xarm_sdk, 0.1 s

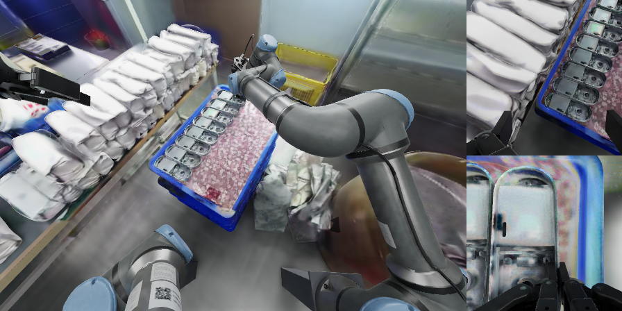R 864 34 26, 14 38 -91, 93 -36 -1, 4. L 375 368 419, 47 0 -88, 1 -100 1, 88. Camera 129 6 654, 49 5 -87, 6 -100 -3
right.set_servo_cartesian([864.3, 34.2, 25.9, -179.5, -24.0, 68.5])
right.set_gripper_position(43)
left.set_servo_cartesian([375.5, 367.8, 419.3, 179.4, -28.1, 0.6])
left.set_gripper_position(850)

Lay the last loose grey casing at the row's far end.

right.set_servo_cartesian([862.1, 34.9, 20.0, -179.4, -24.0, 68.4])
right.set_gripper_position(0)
